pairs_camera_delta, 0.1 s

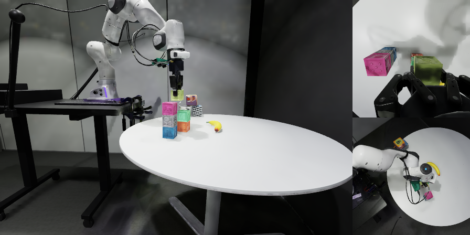R 5 -121 858, 3 97 22, 33 -22 92, 54. Camera 245, 0 -98 -20

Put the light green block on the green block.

position x=+34 y=+36 z=-7 rotation rx=-1.4 ry=+2.2 rz=+2.5 grip=-41
